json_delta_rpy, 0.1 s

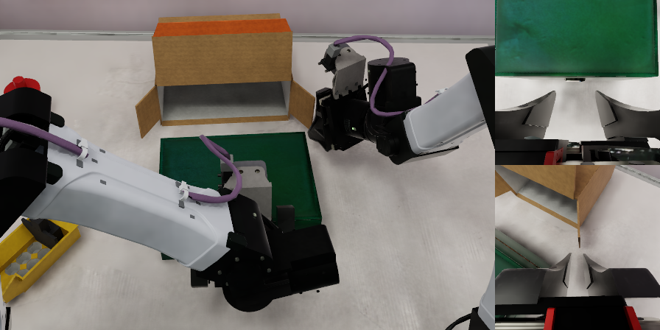R 437 -127 44, 70 54 -46, 60 -80 -2, 24. L 174 2 46, 78 6 -62, 8 -100 0, 81. Camera -246 -5 699, 67 0 -74, 1 -100 1

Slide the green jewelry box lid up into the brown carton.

{"right": {"position": {"x": 8.0, "y": 2.7, "z": 1.4}, "rotation": {"roll": 0.4, "pitch": -0.5, "yaw": -0.6}, "grip": 0.29}, "left": {"grip": 0.99}}
